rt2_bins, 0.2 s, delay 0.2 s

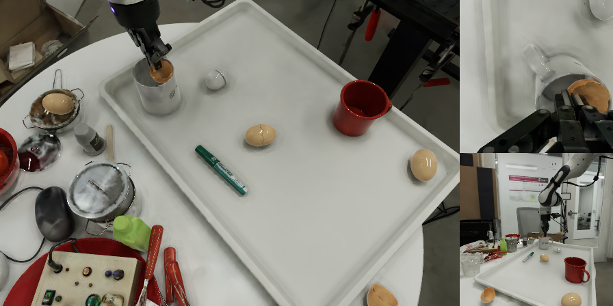R 654 -283 108, -2 1 -100, -1 100 1, 5. Camera 841 148 596, -30 -34 -89, -74 67 0

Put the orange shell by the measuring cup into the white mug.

0 128 128 127 127 128 127 249
